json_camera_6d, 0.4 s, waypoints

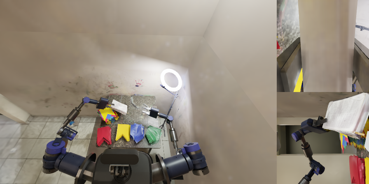R 58 200 1278, -94 -28 22, 0 63 78, 85. L -310 167 1341, 81 27 52, 54 -70 -47, 40. Camera 1356, 2 -63 -78
{"right": {"position": [0.058, 0.200, 1.278], "rotation": [0.351, -0.727, 0.590, -0.005, 0.629, 0.777], "gripper": 0.085}, "left": {"position": [-0.310, 0.167, 1.341], "rotation": [-0.243, -0.657, 0.713, 0.537, -0.704, -0.465], "gripper": 0.040}}

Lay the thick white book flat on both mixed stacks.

{"right": {"position": [0.058, 0.200, 1.278], "rotation": [0.352, -0.726, 0.591, -0.005, 0.629, 0.777], "gripper": 0.083}, "left": {"position": [-0.229, 0.177, 1.312], "rotation": [-0.244, -0.720, 0.649, 0.223, -0.693, -0.685], "gripper": 0.000}}
